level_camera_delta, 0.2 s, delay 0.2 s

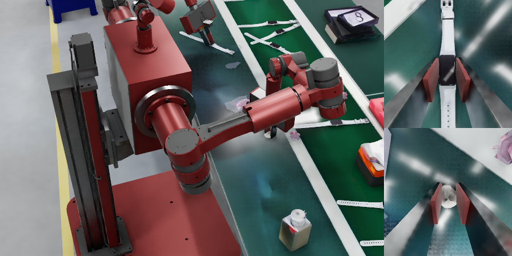R 268 1245 1310, 6 100 6, 67 0 -74, 19. L 72 1241 1858, 42 85 -31, -60 0 -80, 23. Base. Head 9 41. Camera 1260, 0 68 73, 100 0 0

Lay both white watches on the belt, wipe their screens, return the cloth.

R505464501501497500497 L504463493500498502477 B500500500
